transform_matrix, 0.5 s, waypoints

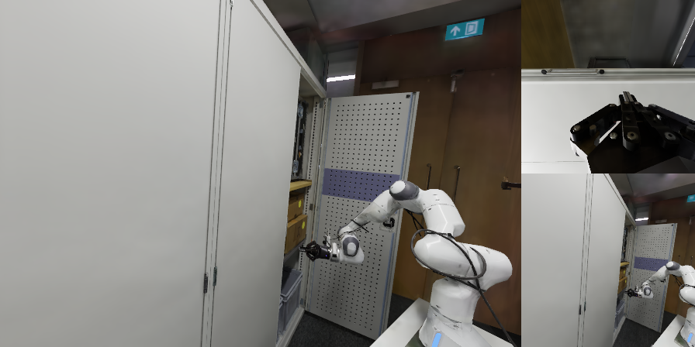R 655 57 150, 74 67 -1, -1 -1 -100, 0. Camera -131 963 686, 81 -58 -8, -58 -81 7
matrix: 0.672 -0.012 0.740 0.655 -0.741 -0.005 0.672 0.057 -0.004 -1.000 -0.013 0.150; gripper: 0.000

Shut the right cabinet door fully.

matrix: 0.465 -0.005 0.885 0.555 -0.885 0.004 0.465 -0.137 -0.006 -1.000 -0.003 0.165
